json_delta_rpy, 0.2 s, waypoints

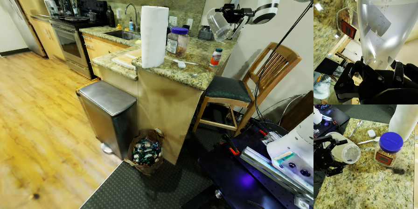R 738 -140 248, 49 87 -6, -46 31 83, 77. Camera 33 632 319, 66 -38 -65, -46 -89 6

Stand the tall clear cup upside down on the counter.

{"arm": {"position": {"x": -3.6, "y": 0.6, "z": -5.7}, "rotation": {"roll": -18.4, "pitch": -26.4, "yaw": 4.9}, "grip": 0.42}}
